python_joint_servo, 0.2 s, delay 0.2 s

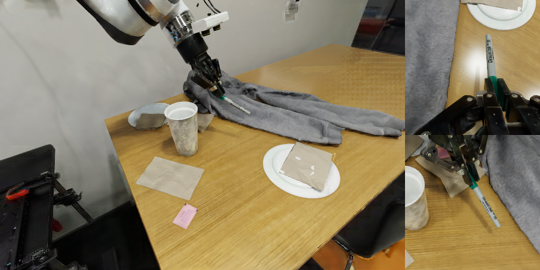R joints 5 37 9 -101 -57 133 -69, 689 65 156, 29 -49 -82, -85 -53 2, 12. Camera 394 -369 420, 36 69 -63, 86 -51 -7
arm.servo_j([0.089, 0.640, 0.164, -1.767, -0.995, 2.324, -1.207])
arm.gripper.move(0.012)

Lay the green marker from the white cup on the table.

arm.servo_j([0.251, 0.860, 0.057, -1.562, -1.110, 2.161, -0.945])
arm.gripper.move(0.000)
